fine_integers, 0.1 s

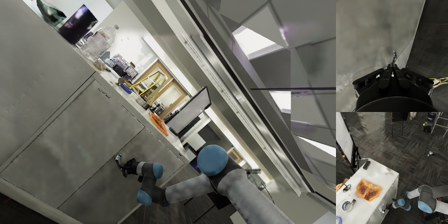R 786 -169 -336, 64 0 -77, -64 55 -54, 1. Camera 421 432 184, 59 -81 -5, -53 -43 73
78588,-16868,-33601,-11828,21922,-4278,114

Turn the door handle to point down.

78511,-16767,-35274,-11823,22007,-4251,7
